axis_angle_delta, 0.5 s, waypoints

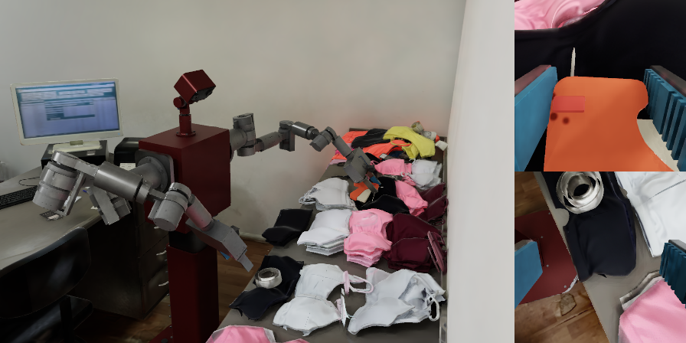R 353 -266 179, 15 55 -82, 97 -26 0, 74. L 442 646 94, 61 25 -75, 12 -97 -22, 49. Base. Camera 986 -1221 848, -48 81 -34, 86 51 0

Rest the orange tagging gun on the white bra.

right position: 0.0 0.0 0.0
left position: -1.2 -1.3 10.4; rotation: -0.09 -0.09 -0.99 4.5; gripper: 3.5
base: 0.0 0.0 0.0
